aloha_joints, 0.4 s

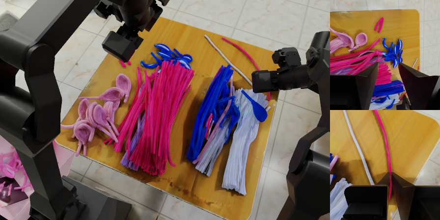R joints -1 146 126 -50 -20 -29, 567 -166 16, 32 33 -89, 54 -84 -12, 2. L joints -5 113 118 -78 -6 -84, 432 191 209, 29 9 -95, 95 -18 27, 38. Camera 89 -14 626, 39 17 -91, 39 -92 0
[-0.086, 1.978, 2.055, -1.362, -0.109, -1.472, 0.44, -0.024, 2.550, 2.191, -0.873, -0.345, -0.506, 0.02]

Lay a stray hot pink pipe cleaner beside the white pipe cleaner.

[-0.086, 1.978, 2.055, -1.362, -0.109, -1.472, 0.46, -0.025, 2.500, 2.168, -0.876, -0.346, -0.506, 0.16]
